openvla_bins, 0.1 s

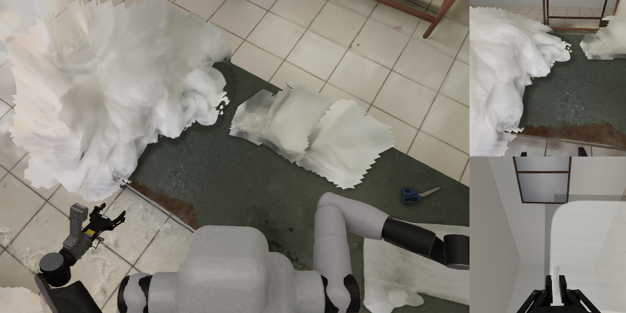R 797 267 767, 98 11 -18, 13 38 92, 9. L -417 185 1139, 32 -50 81, 92 35 -15, 70. Camera 1332, -1 -38 -93

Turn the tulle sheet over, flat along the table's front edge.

128 128 128 128 128 128 0 128 128 128 128 128 128 255
